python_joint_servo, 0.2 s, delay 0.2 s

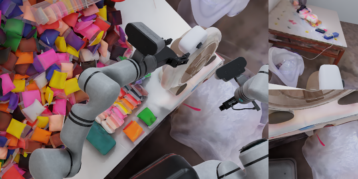R joints -11 63 -93 -124 -111 -91 206, 143 -381 89, 0 0 -100, -3 -100 1, 59. L joints -94 -110 94 56 105 68 -170, 353 -259 319, 6 -78 -62, -96 -22 18, 63. Camera 154 5 1223, 18 -11 -98, -53 -85 0
right.servo_j([-0.186, 1.098, -1.623, -2.165, -1.929, -1.591, 3.597])
right.gripper.move(0.059)
left.servo_j([-1.635, -1.925, 1.646, 0.975, 1.834, 1.184, -2.964])
left.gripper.move(0.063)

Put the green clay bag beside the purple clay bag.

finish()
